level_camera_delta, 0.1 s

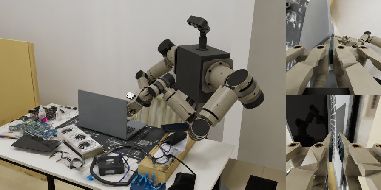R -114 797 1823, -51 17 -84, 9 99 14, 8. L -72 630 1590, -38 50 78, 49 -61 63, 0. Camera 831, 0 34 94, 100 0 0

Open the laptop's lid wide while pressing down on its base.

R500500500500500500502 L493498488500498499500
